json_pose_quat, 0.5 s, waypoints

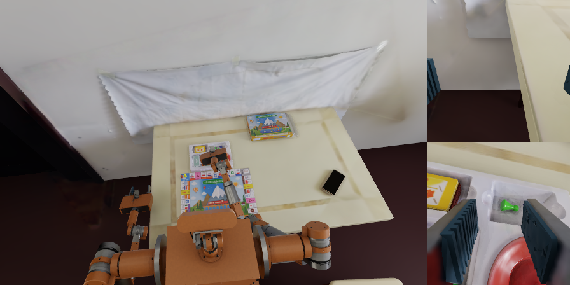R 678 -57 81, 79 -4 -61, 10 -98 19, 31. L 462 389 74, 92 0 -39, 1 -100 2, 88. Camera -147 -15 1348, 57 -3 -82, -9 -100 -3
{"right": {"position": [0.678, -0.057, 0.081], "rotation": [0.064, 0.894, 0.088, 0.435], "gripper": 0.031}, "left": {"position": [0.462, 0.389, 0.074], "rotation": [0.007, 0.833, 0.010, 0.553], "gripper": 0.088}}

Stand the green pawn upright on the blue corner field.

{"right": {"position": [0.715, -0.080, 0.047], "rotation": [-0.007, 0.893, -0.146, 0.425], "gripper": 0.032}, "left": {"position": [0.463, 0.389, 0.076]}}
